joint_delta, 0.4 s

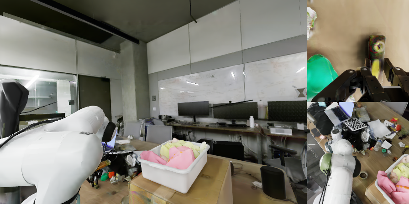R joints 37 74 23 -68 -33 137 -19, 424 587 20, 0 0 -100, -100 3 0, 24. Camera -89 -382 616, 81 58 1, 58 -81 -6

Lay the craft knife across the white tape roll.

R474371501372530501659476
